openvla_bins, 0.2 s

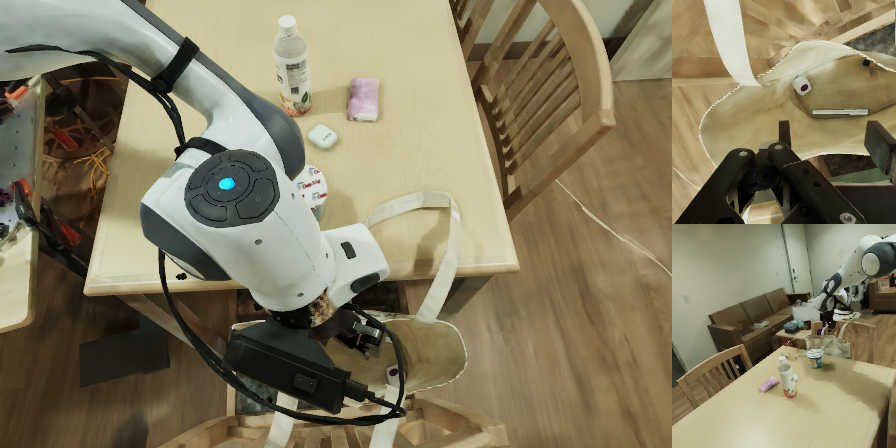R 13 164 584, 26 56 79, -89 -18 42, 59. Camera 707, 0 -45 -89

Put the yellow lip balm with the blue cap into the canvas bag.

126 122 120 128 128 128 255
